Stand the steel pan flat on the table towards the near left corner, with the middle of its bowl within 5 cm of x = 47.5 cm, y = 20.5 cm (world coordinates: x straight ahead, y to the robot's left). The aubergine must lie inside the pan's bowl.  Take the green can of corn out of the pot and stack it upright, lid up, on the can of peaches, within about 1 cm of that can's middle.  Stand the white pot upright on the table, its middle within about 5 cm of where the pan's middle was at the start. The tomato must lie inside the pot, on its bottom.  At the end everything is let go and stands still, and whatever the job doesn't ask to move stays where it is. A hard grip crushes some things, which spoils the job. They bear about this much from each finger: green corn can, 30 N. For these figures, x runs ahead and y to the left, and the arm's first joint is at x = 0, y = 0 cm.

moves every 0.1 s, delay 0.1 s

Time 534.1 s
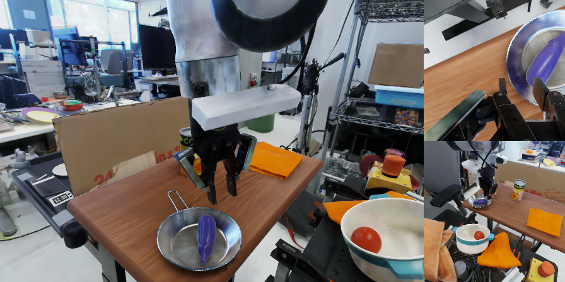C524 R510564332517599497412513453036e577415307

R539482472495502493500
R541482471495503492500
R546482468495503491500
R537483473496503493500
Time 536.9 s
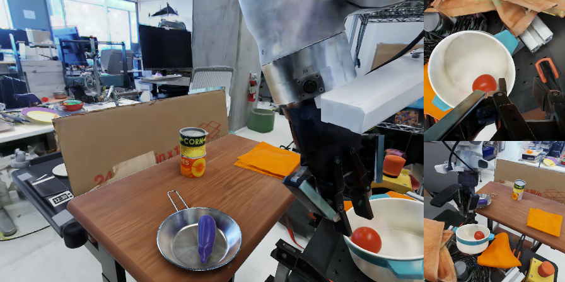C524 R549555307542590485415532457036e594404294

R500502501
R500502501
R499502501
R499502501
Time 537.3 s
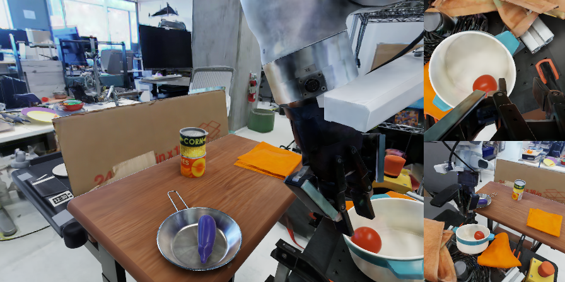C524 R549554307542590485416532456036e594404294

R499502501
R499502501
R499502501
R499502501
R503511500501501500500
R507519500502502500500
R508524499502502500500
R507521500503502500500
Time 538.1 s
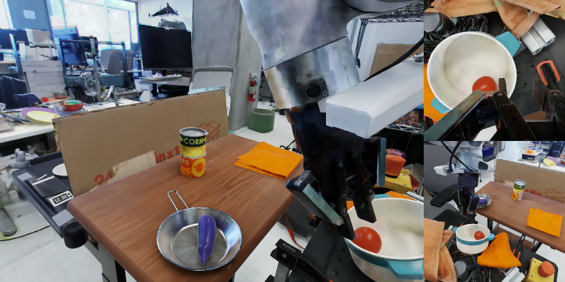C524 R550556307542589484416532456036e593404295

R506519501503502500500
R505517503504502500500
R504515504505502500500
R504515504505502500500
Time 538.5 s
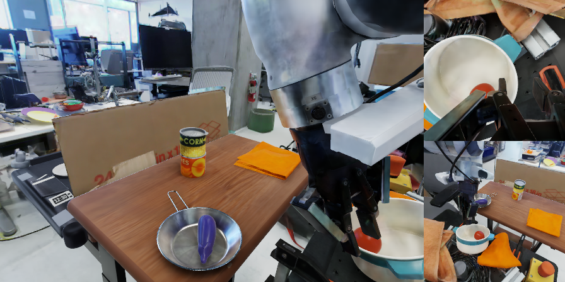C524 R552561306542589483415532457036e590405297

R504514504505502500500
R504513504505502500500
R504513504505501500500
R504511505505501500500
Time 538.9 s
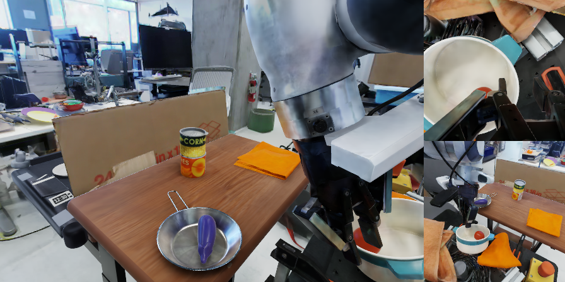C524 R553564305542589483415532459036e588406298

R503509505505501500500
R501506505505500500500
R500504505505500500500
R500503505504500500500
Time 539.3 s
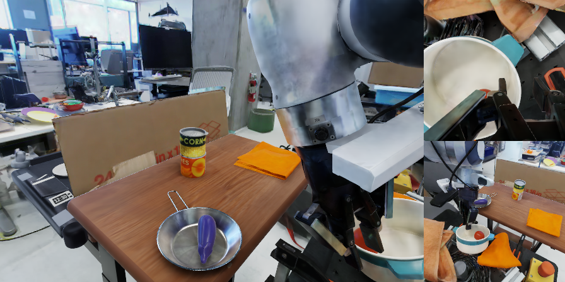C524 R554566305542589483414533460036e587407299

R500503504504500500500
R500503503503500500500
R500503502502500500465
R500502500501500500465
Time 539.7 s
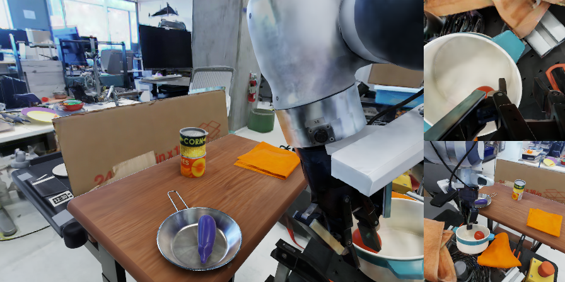C524 R554567306542590485414534461035e587407299

R500501500501500500467
R500500500500500500477
R500499499500500500486
R500499499500500500495
